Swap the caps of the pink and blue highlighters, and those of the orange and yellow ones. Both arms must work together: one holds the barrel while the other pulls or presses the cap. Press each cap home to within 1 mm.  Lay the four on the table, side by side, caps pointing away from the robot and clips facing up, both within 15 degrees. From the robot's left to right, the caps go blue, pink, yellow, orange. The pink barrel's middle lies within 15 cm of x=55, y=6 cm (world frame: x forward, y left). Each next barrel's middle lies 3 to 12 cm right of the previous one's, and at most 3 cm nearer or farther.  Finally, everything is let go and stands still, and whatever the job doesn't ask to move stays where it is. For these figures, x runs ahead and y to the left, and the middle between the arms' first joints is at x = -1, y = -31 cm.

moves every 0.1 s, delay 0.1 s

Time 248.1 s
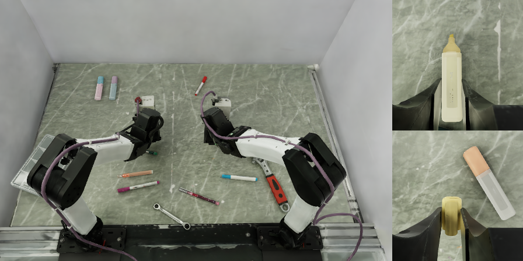C558 R523724385489567573599511506023 L467729390498560580600494507023

R512527491496502491490 L498514503502500506490
R511526491496502492490 L499515501501500505490
R511526491496501493490 L499516501501500504490
R511527490496501494490 L499515501501500504490
R510528489496501494490 L499516501501500504490
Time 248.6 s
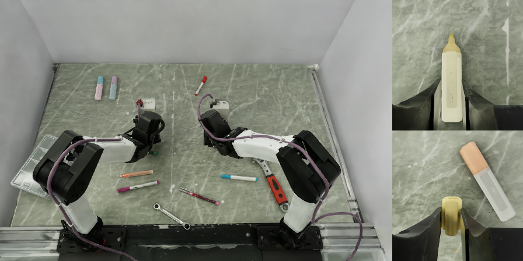C558 R523728385492568573600507505023 L466732391496559581600497508023

R510525490496501494490 L500513500500500504490
R509521490497501494490 L500509501500500504490
R509518490497501495490 L500507501500500504490
R510517490497502495490 L500506501500500503490
R510517490496502494490 L500506501500500503490
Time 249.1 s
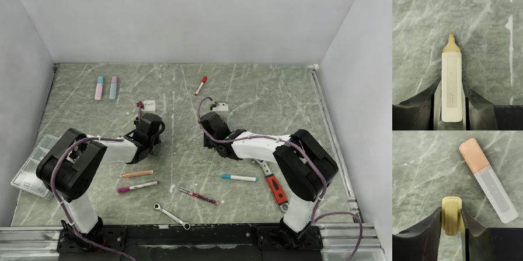C558 R523730385492568573600506506023 L466734391495559581600497508023

R510517490496502494490 L500506500500500504490
R509516490496501495490 L500506500500500503490
R508513491497501496490 L500503500
R506507494498501498490
R503502498 L499502499
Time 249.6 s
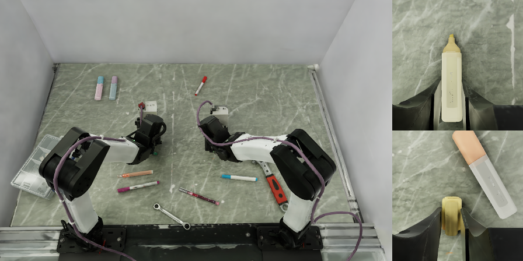C558 R526734383495570572600502505023 L466735391494558581600499508023

L499502499
L499502499
L499502499
L499502499
L499502499
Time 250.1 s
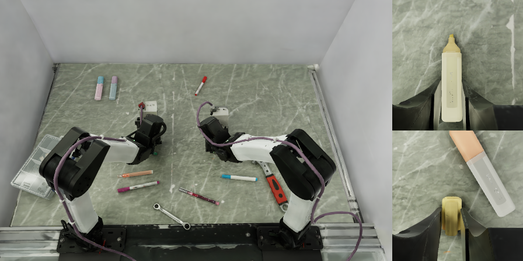C558 R526734382496570571600501505023 L466735391494558581600499508023

L499502499
L500502499
L500502499
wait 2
L500502499
hold
L500502499
L500502499
L499501499
hold
R499499500500500500518 L500501499499501501517
R499499500500500500518 L500501498499501501517
R499499500500500500517 L500501499499501501516
L501501499
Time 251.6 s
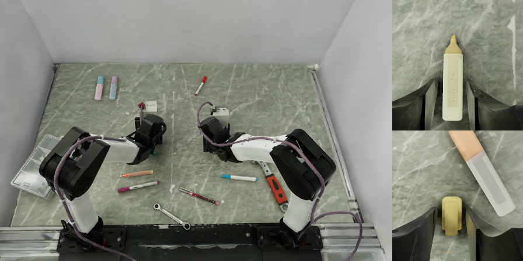C558 R526734382496570571600501504039 L466735392493557582600500508038

L501502499
L501501498
L501501499
R496483505502500502505 L503487503501501499505
R492467508504500504505 L505474506503500498505
R494449512505495504500 L506454508505500496500
R497433515507491505500 L506434509508500495500
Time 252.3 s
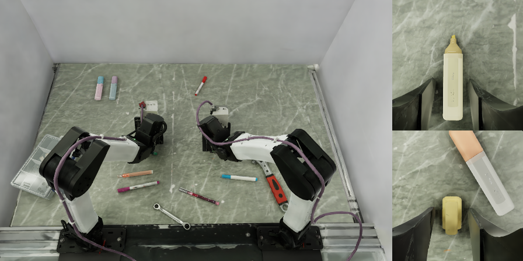C558 R526732383496570571600501504044 L466735391493559580600502507043

R505440516506483503500 L503442506506499496500
R513456516504477500500 L500459502504499498500
R516478515502471497500 L498480500
R514491512501467495500 L497492499
R511497510501465495500 L500487503504499498500
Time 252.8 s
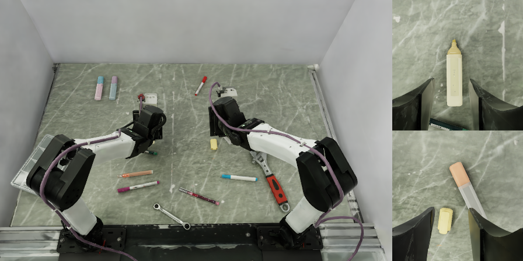C558 R530716390483567573598504519044 L466726390493561579600503506043

R508497510502463496500 L502484507506499497500
R503503505501469497500 L503483508507498496500
R498508501501474498500 L504482509507498496500
R494512498500480499500 L503482508507498496500
R493515496499484500500 L503483509507498496500
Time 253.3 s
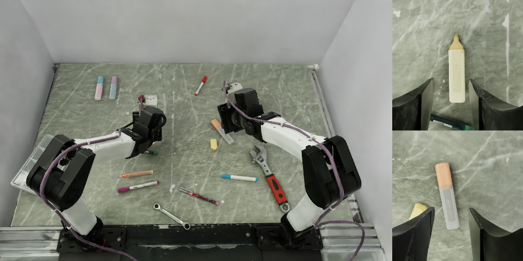C558 R537717394468569565590500544044 L465726389493563577600504506043

R495515497499487500500 L503484508506498496500
R498514498499490500500 L502488506505498497500
R499514498500491500500 L501493504503499498500
R499515498500492500500 L500497503
R499515497500492500500
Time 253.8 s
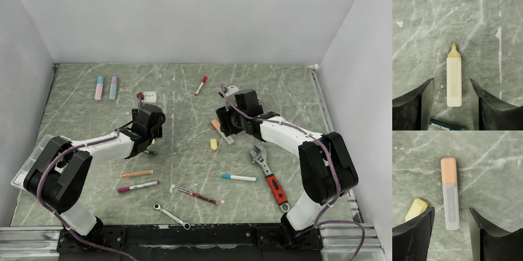C558 R537721393463572559585500553044 L466722391494559581600501507043

R498512499500493501500
R497508499501493501500
R497505500501494502500
R496504500502494502500
R496504500502495502500
